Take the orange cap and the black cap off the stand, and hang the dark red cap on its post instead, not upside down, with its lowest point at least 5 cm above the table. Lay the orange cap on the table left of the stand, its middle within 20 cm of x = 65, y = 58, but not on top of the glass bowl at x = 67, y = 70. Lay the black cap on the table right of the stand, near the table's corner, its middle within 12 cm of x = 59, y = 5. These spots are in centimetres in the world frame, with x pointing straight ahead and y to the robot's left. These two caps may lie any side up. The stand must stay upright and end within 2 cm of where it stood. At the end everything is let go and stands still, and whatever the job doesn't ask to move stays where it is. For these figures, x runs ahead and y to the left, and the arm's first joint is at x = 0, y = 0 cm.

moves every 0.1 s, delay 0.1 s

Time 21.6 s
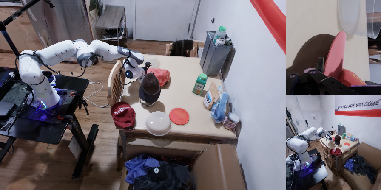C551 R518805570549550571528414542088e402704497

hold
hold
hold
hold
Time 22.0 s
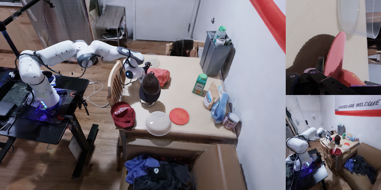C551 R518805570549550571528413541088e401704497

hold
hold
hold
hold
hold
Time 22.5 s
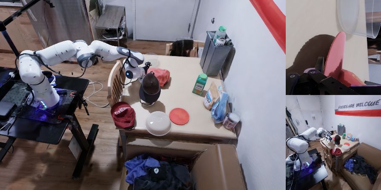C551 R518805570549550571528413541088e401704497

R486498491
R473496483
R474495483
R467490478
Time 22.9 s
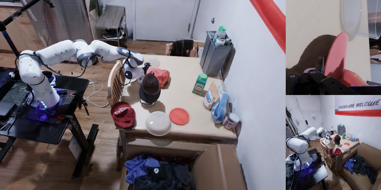C551 R516806569549551571529414541088e402702496

R461485474
R464485479
R465484472496495500500
R466483465493492500500
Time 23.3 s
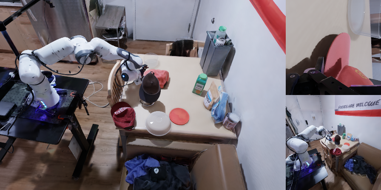C551 R510806562549551571530414542088e403693493

R466484461491490501500
R466484456490488501500
R466485453489487501500
R465486452489487502500
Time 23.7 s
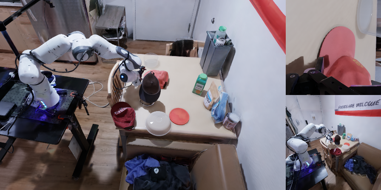C551 R505804552543558569526418552088e402683489

R469488465492490503500
R469488465492490503500
R468488463491489503500
R467488458489488503500
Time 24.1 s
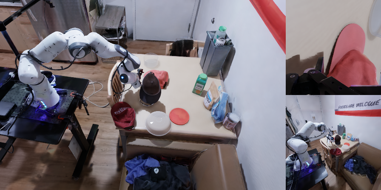C551 R500802540536565567522425562088e401675486

R472488467492491503500
R472487466492491503500
R470487464491490503500
R468488458490488503500
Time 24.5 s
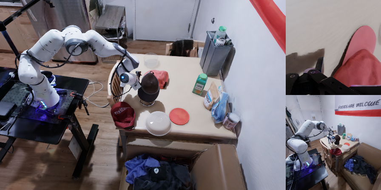C551 R495801529529573562517432571088e399669484

R472488467493491503500
R472488466493491503500
R470488465491490503500
R468488460490488503500
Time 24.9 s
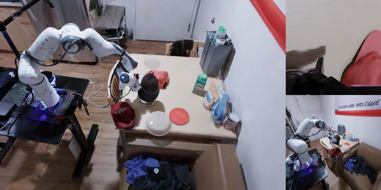C551 R491800518523579557512440579088e397664482

R472489469492490503500
R472488469492490503500
R471488466491490503500
R469488461490489503500
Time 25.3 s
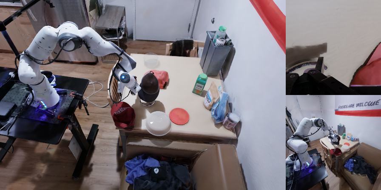C551 R487799506516585551505448585088e395660480

R472489471493491503500
R472488470493490503500
R471488467492489503500
R469488461490488503500
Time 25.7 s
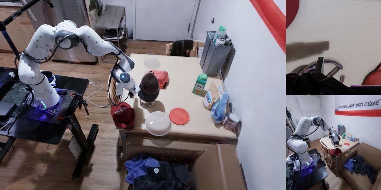C551 R482797495511590543499457590088e393657479

R473489471493491503500
R473488471492491503500
R472488468492490503500
R470488463490488503500
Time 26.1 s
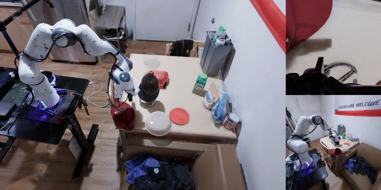C551 R478796484506594534491466594088e391654479

R473489472493491503500
R473489471493490503500
R472489469492489503500
R471489465491488503500
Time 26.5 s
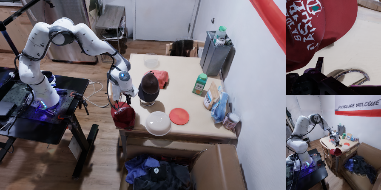C551 R474794473502597525484476596088e389651478

R474489473493490503500
R475490477495491502500
R477491481496491502500
R478491482496491502500
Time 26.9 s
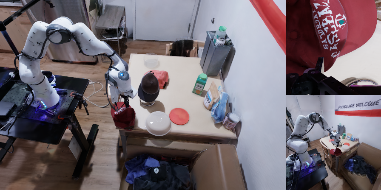C551 R469793463498599516478484596088e388649478

R480492484496492501500
R482492488497492501500
R484493491498493500500
R485494492498493500500
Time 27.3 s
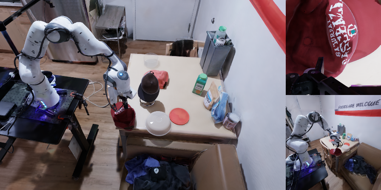C551 R467792458495599511474488596088e387648478

R486494492499493500500
R487494492498493500500
R487494492498493500500
R488494495499494500500
